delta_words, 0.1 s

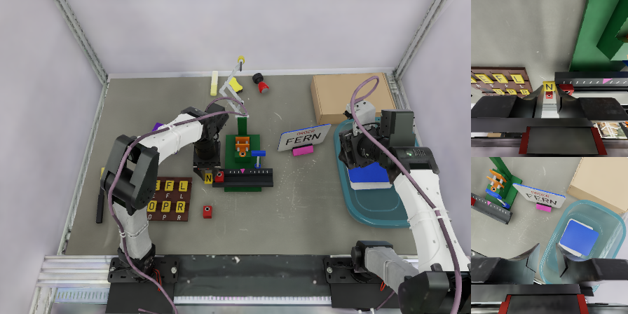R 277 759 436, -31 70 64, 90 0 43, 39. L -118 906 447, -1 100 1, 100 1 -1, 26. Camera 959, -3 87 49, 100 4 0

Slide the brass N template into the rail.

R right 0 open 1 L right 8 down 1 tipright 1 close 11
